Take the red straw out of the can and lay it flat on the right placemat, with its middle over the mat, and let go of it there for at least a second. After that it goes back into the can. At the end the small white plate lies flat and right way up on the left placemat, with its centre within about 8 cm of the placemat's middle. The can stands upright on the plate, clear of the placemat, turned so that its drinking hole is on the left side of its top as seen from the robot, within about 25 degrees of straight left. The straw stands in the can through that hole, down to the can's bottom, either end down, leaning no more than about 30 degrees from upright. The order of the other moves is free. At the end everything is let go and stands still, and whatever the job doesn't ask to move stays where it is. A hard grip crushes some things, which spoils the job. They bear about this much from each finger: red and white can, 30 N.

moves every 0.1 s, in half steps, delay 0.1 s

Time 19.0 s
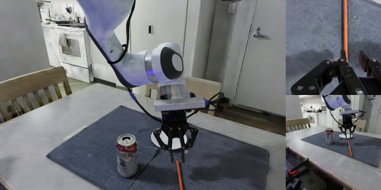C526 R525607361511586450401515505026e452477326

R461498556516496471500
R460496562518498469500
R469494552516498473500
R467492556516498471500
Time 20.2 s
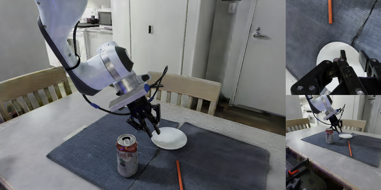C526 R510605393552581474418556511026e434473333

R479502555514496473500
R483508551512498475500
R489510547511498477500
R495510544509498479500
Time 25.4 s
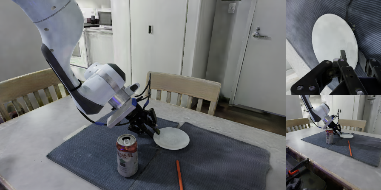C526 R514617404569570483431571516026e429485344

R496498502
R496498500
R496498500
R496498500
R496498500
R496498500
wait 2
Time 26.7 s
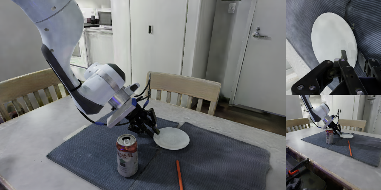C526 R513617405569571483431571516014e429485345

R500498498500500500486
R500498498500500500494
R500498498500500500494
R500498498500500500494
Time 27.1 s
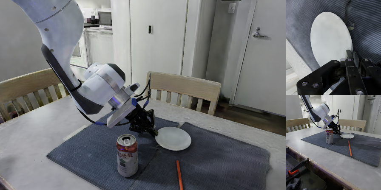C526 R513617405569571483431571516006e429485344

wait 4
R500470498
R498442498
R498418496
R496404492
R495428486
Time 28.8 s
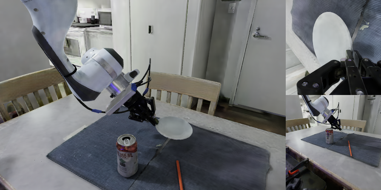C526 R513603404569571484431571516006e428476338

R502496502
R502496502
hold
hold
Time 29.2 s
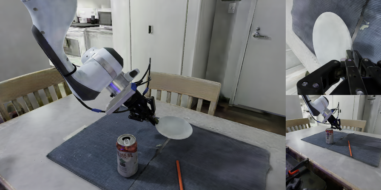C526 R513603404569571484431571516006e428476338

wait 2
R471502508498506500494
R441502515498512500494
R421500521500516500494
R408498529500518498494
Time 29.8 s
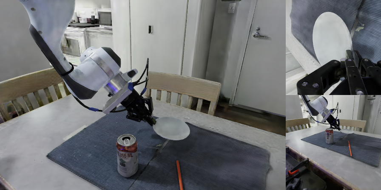C526 R507603405567571480431570518006e426476339

R406498530502520496494
R414498527502520496494
R416500527504520496494
R418502527504522496494
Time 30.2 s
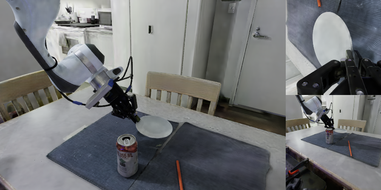C526 R492602408565571474433570523006e421476340

R422504527504522496494
R420506529504522494494
R420510533502522494494
R422514533502522494494
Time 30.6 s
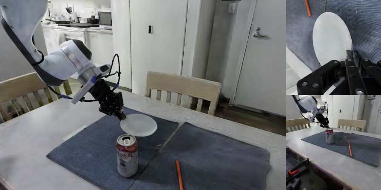C526 R478601410562572468435570530006e417477341

R424526536502522494494
R430534536504522494494
R452534529504518494494
R476546525502512492494
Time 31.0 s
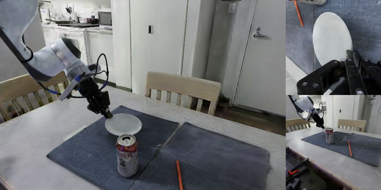C526 R465602413558572462437569536006e413480344

R495554520502508492494
R505560516502508494494
R507548514502506494494
R507544516504506494494
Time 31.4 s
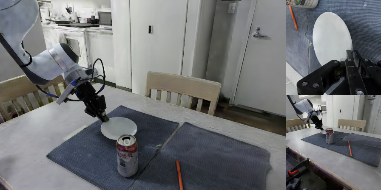C526 R463608413558571460439570536006e412484346

R509540519504504494494
R507538518506504494494
R507534518506504496494
R507536518506504496494
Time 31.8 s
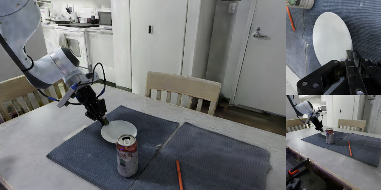C526 R463611413558570460439571536006e412487348

R507536518506504496494
R507540518506502496494
R507538518506502496494
R507534518508502496494
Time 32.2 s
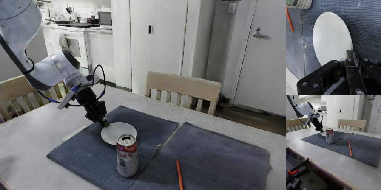C526 R463613413558570459439571536006e412488349

R507528520508502496494
R509524521508502496494
R509520521508502496494
R509520521506502496494
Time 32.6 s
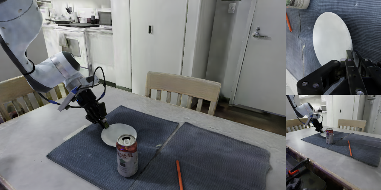C526 R463614413558571460440571537006e412489350

R509520517506502496494
R509516511
R508508506
R506504504
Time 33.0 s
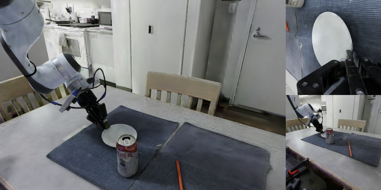C526 R464616415559571460441571539006e412491350

R506504502
R504502502
hold
hold
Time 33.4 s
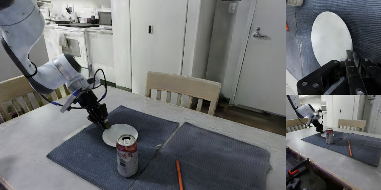C526 R464617415559571461441571539006e412491351

hold
R500500498500500500514
R498500498500500500514
R498500498500500500514
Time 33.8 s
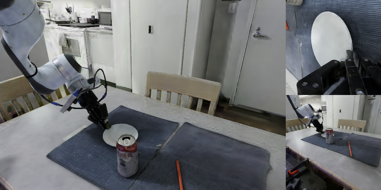C526 R464617416559571462441570539014e412491351

R500496496498500500506
R500494496
R500494496
R500494496
R500494496
R498494496
R498494496
R498494496
R486488505
R473484514
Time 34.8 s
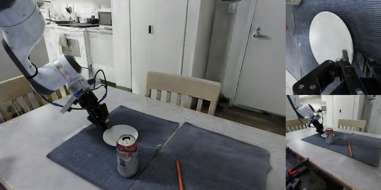C526 R464617415559571461441571539020e412491351

R465448518
R461416518
R481404485505500512509
R503404452513498525509
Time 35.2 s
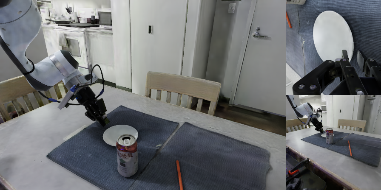C526 R461609419560570462442571539021e412487348

R521424419514498533518
R528444397518498539510
R524458393518498539508
R516466393520498539510
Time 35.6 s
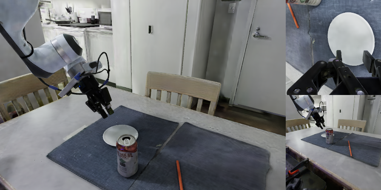C526 R469599410552579467433561543039e417474338

R510466396520496537510
R506466402520496537509
R508464404522496535511
R510462406522496535510
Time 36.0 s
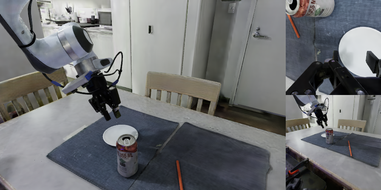C526 R475594396539588474424547546051e422462324

R511462411522496535508
R513460413522498533510
R517460415524498533510
R519460417524496531510
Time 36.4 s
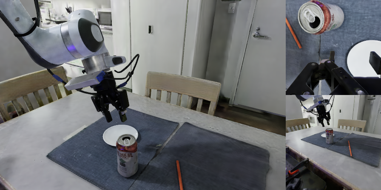C526 R480589384525595482418530549068e424455310

R519462421524496530511
R518464431523496525510
R513470443519498521508
R509474454517498519500
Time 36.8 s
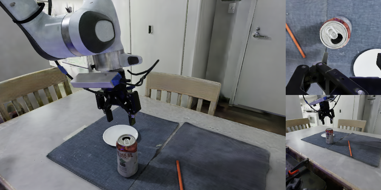C526 R485584372512599490414515549079e423451299

R506480466515498515500
R501486478513500511500
R501492482512500509505
R501498484512500509505
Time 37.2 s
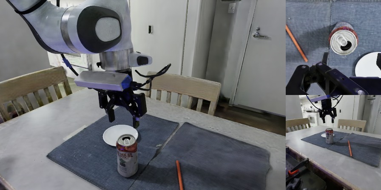C526 R486582368506600494413508549079e423449295

R503500484510500509505
R505502484510502509500
R507502484510502507500
R507502486512502507500
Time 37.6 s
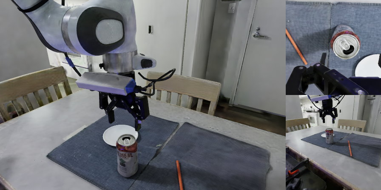C526 R487583365502600496413504549084e423449294

R505500490510500505500
R502498496510502503500
R500496500508502502500
R498496504508502500500
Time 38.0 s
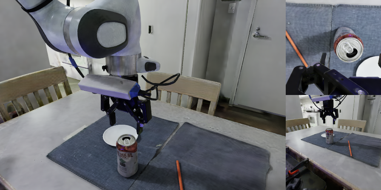C526 R488583364500600496413502548084e423449293

R498496504508502500500
R498496504508502500500
R498496502506502500500
R500496500
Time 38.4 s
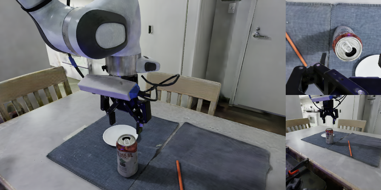C526 R487583364500600499413501549084e423449293

hold
hold
hold
hold
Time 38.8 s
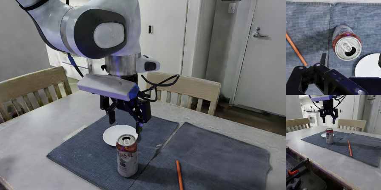C526 R487583364500600500413500549084e423449292

hold
R502524500
R502546500
R502566500
R504574500
R506566502
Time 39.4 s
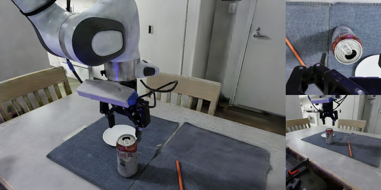C526 R487588363500600501413500549084e424450294

R506556504
R506546506
R506540508
R504536508
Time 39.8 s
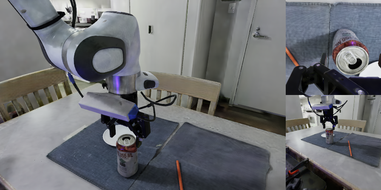C526 R487595363500600500413500550084e427451299

R502532508
R502530508
R501530510
R499530510
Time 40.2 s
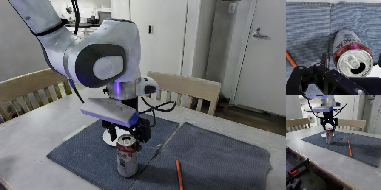C526 R488598363500600500413500550084e428452301

R499526510
R499520510
R499514510
R501512510
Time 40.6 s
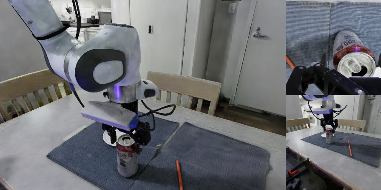C526 R487600363500600500413500550084e429453303

R501510510
R501510510
R504508508
R506504506
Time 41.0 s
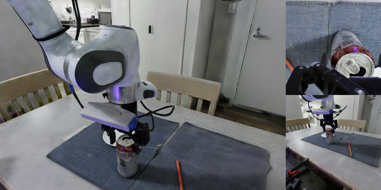C526 R487601364500600500413500549084e429453304

R506502502
R504498500
hold
hold
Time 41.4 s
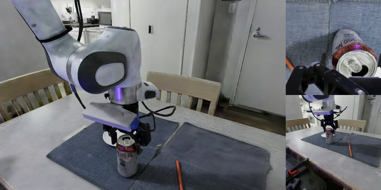C526 R488601364500600500413500549084e430454305

hold
R496498498
R496498498
R496498498
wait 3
R498498498500500500481
R498498498500500500481
R498498498500500500483
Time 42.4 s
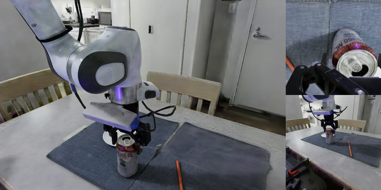C526 R488601364500600500413500549073e430454305

R498498498500500500492
hold
hold
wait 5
R498476500
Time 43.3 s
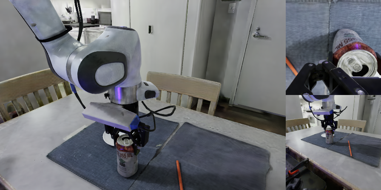C526 R488601364500600500413500549065e429454304

R498454500
R500434500
R502422498
R504440496
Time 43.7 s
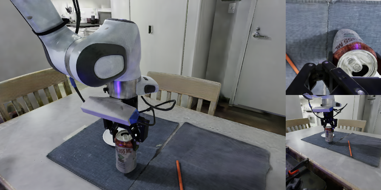C526 R487594365499600501413499549065e427452300

R506462494
R506486494
R506502492
R506506492
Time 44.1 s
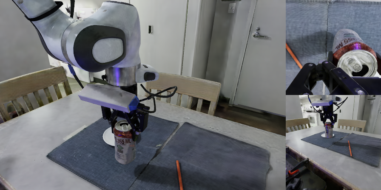C526 R486589365499600502412499548065e425450296

R508506494
R508504496
R506504500
R504504502
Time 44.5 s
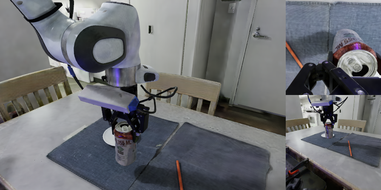C526 R487589364500600500413500549065e425450296

R502504504
R502504504
R502504504
R504502504
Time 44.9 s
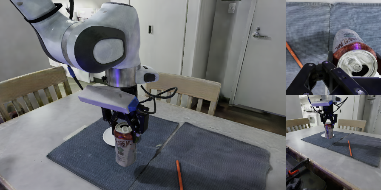C526 R487590363500600500413500549065e425450296

R504500504
R506498506
R504498504
R502500504
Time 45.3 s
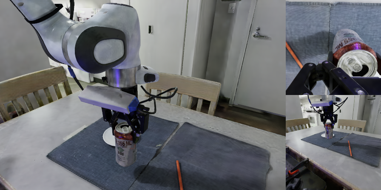C526 R487590364500600500413500549065e425450296

R500500502
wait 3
R494500528500484502500
R487502557500466502500
R481504583500452502500
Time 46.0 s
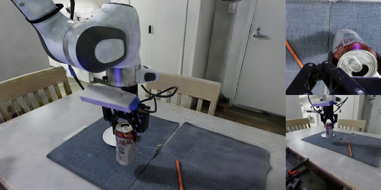C526 R487589366501600500411501545065e425451298

R474506597500446502500
R474510601500444504500
R476510601500442504500
R478510601500442504500
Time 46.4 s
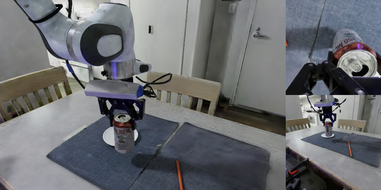C526 R484590380502600500402502519065e427453305

R478508601500442504500
R476508601500442506500
R476508599500444506500
R484506573500458506500
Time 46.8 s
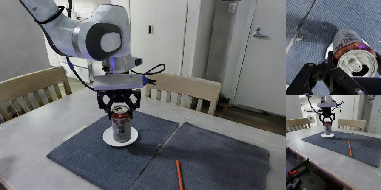C526 R480590394502600500400502491065e428456312

R486510565500464504500
R489512557500466504500
R489512549500470504500
R492520538500478504500
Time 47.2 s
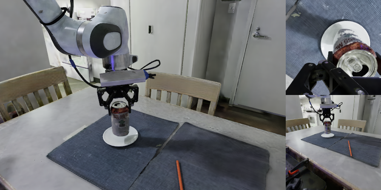C526 R478592403502600500403501475065e430460317

R495526524500484504500
R495530514500490504500
R497528510500492504500
R497524510502494502500
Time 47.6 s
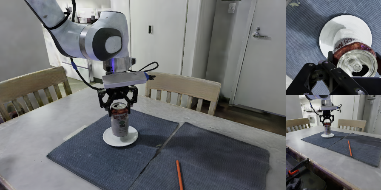C526 R478596405501600498404500471065e431462321

R497514510504494502500
R497514512504494502500
R499514512506494500500
R499516512506496500500
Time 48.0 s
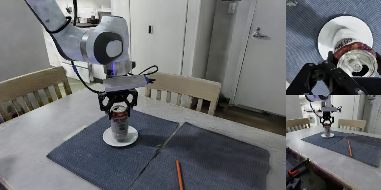C526 R478598405500600498405500470065e432463322

R499514510506496500500
R498510508504496502500
R498504508504496502500
R499500510504496502500
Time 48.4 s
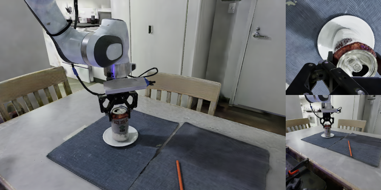C526 R478600405501600498405500470065e432464323

R497500510504496502500
R498500508504496502500
R498500508
R500500506
